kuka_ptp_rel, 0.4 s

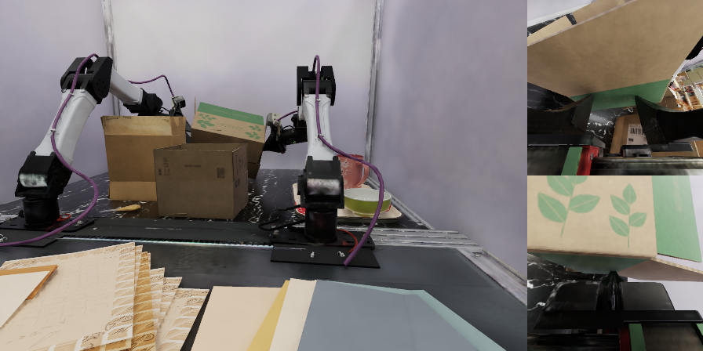R joints 2 135 105 -17 -74 -93, 550 -125 128, 15 97 -19, 68 4 73, 0. L joints -1 128 108 -29 74 10, 488 137 176, 16 -96 -21, -76 -26 60, 85. Camera -557 -257 250, 97 12 -20, 12 -99 0

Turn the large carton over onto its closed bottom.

R: PTP_REL {A1 1.50, A2 0.42, A3 -10.53, A4 19.23, A5 0.88, A6 -8.22}
L: PTP_REL {A1 0.63, A2 1.32, A3 1.65, A4 -10.52, A5 -2.47, A6 25.66}
L: GRIP(85.9)
